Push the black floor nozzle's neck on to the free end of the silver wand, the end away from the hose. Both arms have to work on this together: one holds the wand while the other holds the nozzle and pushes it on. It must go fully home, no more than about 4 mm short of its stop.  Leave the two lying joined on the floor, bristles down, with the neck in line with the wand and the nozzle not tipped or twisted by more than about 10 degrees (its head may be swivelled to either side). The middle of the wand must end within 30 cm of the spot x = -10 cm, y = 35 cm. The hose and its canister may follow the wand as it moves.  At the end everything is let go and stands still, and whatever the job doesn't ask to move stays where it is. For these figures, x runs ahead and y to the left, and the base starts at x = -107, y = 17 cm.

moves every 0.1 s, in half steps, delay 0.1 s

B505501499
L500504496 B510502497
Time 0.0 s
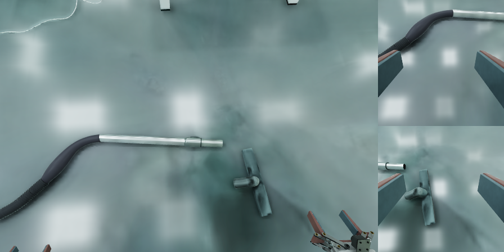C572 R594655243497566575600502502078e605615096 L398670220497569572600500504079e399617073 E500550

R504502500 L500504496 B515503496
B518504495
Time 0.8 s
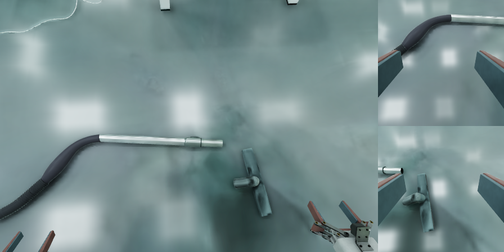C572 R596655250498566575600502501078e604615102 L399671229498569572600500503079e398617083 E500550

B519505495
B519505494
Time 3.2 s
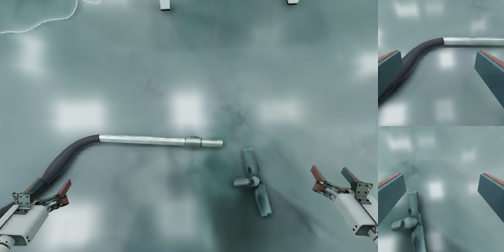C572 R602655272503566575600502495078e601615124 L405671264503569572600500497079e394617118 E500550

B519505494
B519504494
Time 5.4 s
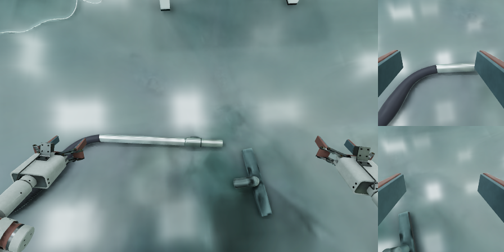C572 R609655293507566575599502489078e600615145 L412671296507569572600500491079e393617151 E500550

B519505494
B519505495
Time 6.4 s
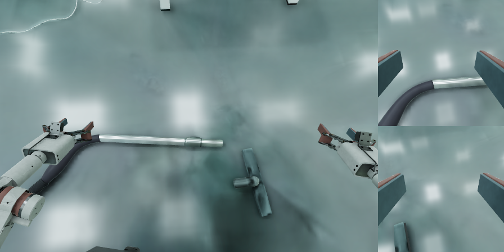C572 R613655302509566575599502486078e600615155 L416671310508569571599500488079e393617166 E500550

B519505495
B519504495
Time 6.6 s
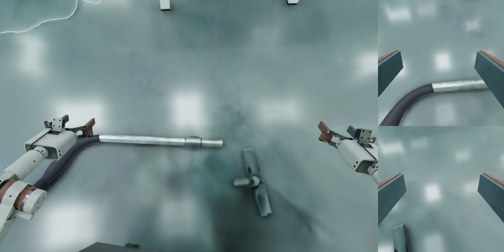C572 R614655304510566575599502486078e600615157 L416671313509569571599500488079e393617169 E500550

B519504494
B519504494
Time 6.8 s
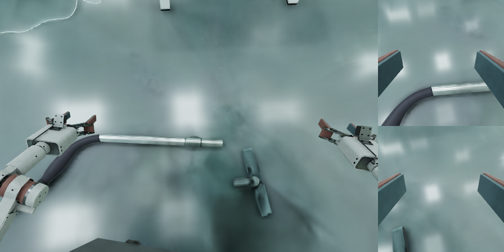C572 R614655306510566575599502485078e600615159 L417671316509569571599500487079e393617172 E500550

B519504494
B519504494
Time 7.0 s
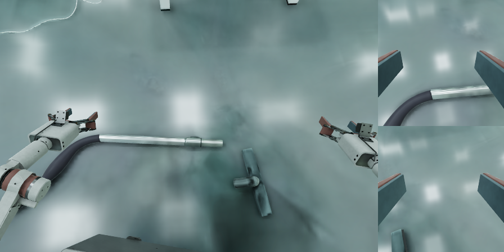C572 R615655308510566575599502485078e600615161 L418671319510569571599500487079e393617175 E500550

B519504494
B519504494
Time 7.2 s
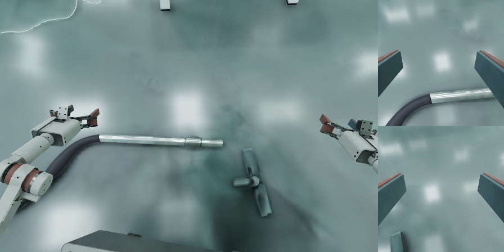C572 R616655309511566575599502484078e600615163 L419671322510569571599500486079e393617178 E500550

B519504495
B519504495
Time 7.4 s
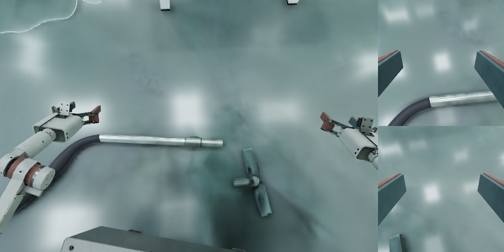C572 R617655311511566574599502484078e600615164 L420671325510569571599500486079e393617181 E500550

B519504495
B519504494
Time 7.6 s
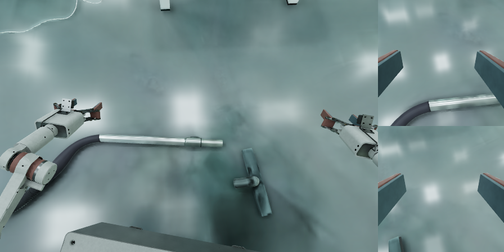C572 R617655313511566574599502483078e600615166 L421671327511569571599500485079e394617184 E500550

B519504494
B514503496
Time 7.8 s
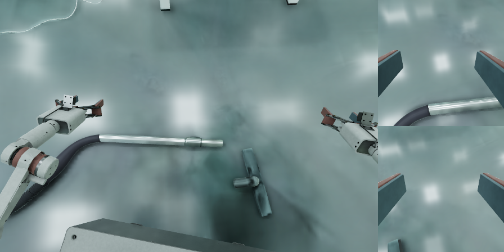C572 R618655315512566574598502483078e600615168 L421671330511569571599500485079e394617187 E500550

B509502497
hold
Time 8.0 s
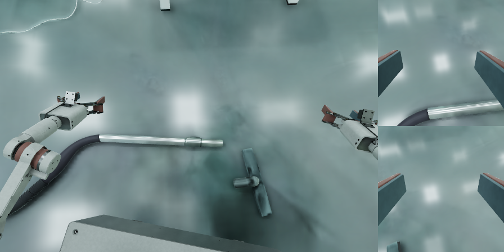C572 R619655317512566574598502482078e600615170 L422671333511569571599500484079e394617189 E500550

hold
hold
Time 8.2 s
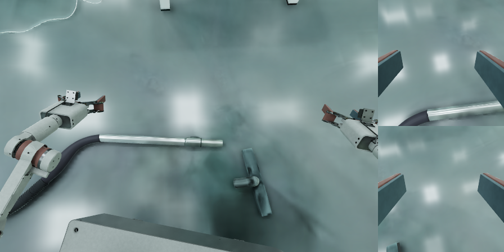C572 R619655317512566574598502482078e600615170 L422671333511569571599500484079e394617190 E500550

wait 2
R495502495498504502500 L506500499495494497500
R490502492495508505500 L509500496493490493500
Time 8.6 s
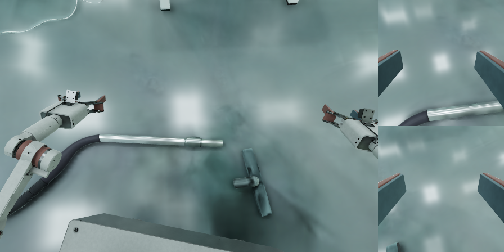C572 R620655317513566574598502482078e600615170 L423671333511570570599499485079e395618190 E500550

R479504484491514508500 L521502492488482488500
R469506477490520512500 L528506487481476483500
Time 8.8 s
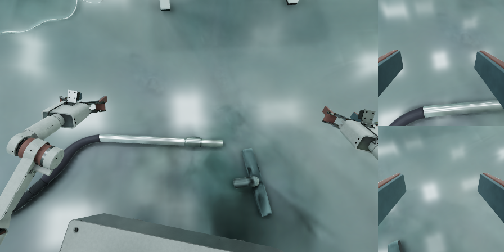C572 R619656315515568571597503477078e597615171 L424671332510572568599496490079e398618191 E500550

R458512469488524514500 L542508484478472480500
R450520462486526515500 L547514481476468478500
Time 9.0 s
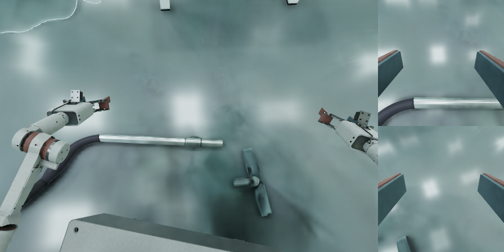C572 R616657312517572567595506469078e591616172 L427672330508577563599489500079e406618193 E500550

R441526456486526515500 L557520477475466476500e556492530
R438530452486526515500 L559522477476466478500e538492532
